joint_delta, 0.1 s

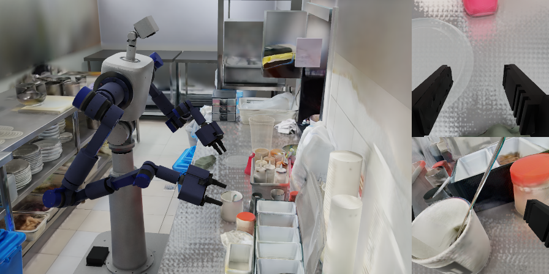R joints -112 80 119 -143 39 45 7, 454 -425 123, 94 1 -34, -10 -94 -31, 82. L joints 45 78 -20 -117 -4 88 -51, 423 111 80, 60 -29 -74, -44 -90 0, 36. Camera 539 -1776 843, -10 93 -34, 99 10 0

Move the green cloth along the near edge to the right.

L503500501493504505498501
